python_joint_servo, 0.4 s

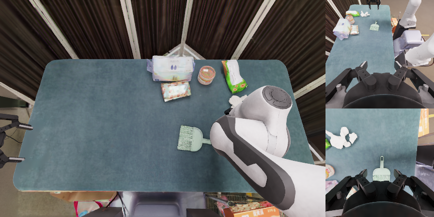R joints 17 -10 -23 -152 0 142 48, 412 -280 153, -1 7 -100, -99 15 2, 85. L joints 0 -28 36 -140 -14 99 78, 325 378 319, 1 -56 -83, -100 -3 0, 85. Camera 234 -36 850, 37 0 -93, 2 -100 0
right.servo_j([0.303, -0.169, -0.407, -2.652, -0.002, 2.480, 0.836])
right.gripper.move(0.085)
left.servo_j([-0.003, -0.490, 0.620, -2.445, -0.242, 1.736, 1.353])
left.gripper.move(0.085)

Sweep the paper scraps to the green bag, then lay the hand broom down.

right.servo_j([0.292, -0.221, -0.396, -2.683, -0.058, 2.477, 0.889])
